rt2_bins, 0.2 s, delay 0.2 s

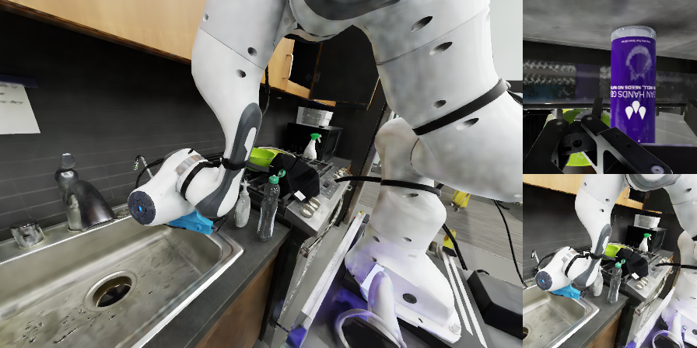R 547 87 48, 42 -83 -36, 89 45 1, 78. Camera 73 444 382, 55 -74 -38, -77 -63 13

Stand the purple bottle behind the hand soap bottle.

0 124 133 145 125 128 125 1
